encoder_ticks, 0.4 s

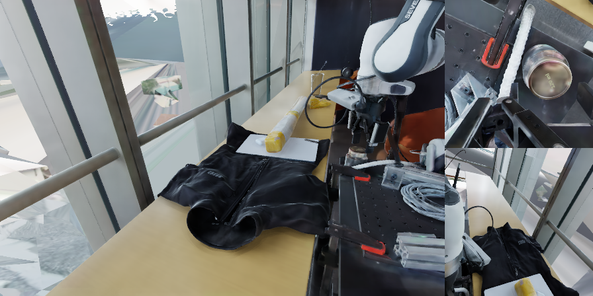R joints -32 0 -1 -165 1 165 117, 293 -192 86, 0 0 -100, 50 -87 0, 67. Camera 357 552 408, 47 -78 -42, -87 -48 -9
1687,2048,2037,173,2057,3922,3374,67

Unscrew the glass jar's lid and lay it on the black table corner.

1695,2094,2043,190,2059,3950,3374,56
